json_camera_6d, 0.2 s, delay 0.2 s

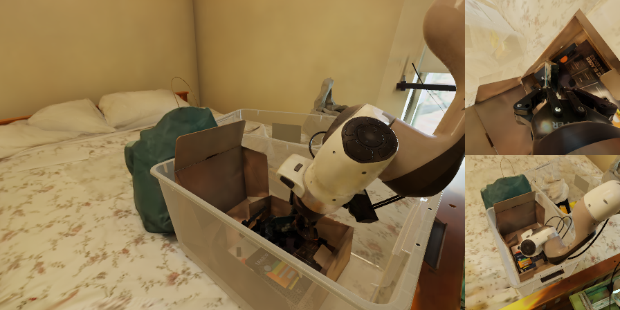R 160 167 578, -5 54 84, 9 84 -54, 19. Camera 441, -1 -91 -42
{"arm": {"position": [0.160, 0.167, 0.578], "rotation": [0.995, -0.044, 0.089, 0.085, 0.838, -0.540], "gripper": 0.019}}

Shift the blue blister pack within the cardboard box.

{"arm": {"position": [0.160, 0.153, 0.566], "rotation": [0.996, -0.041, 0.080, 0.078, 0.840, -0.537], "gripper": 0.000}}
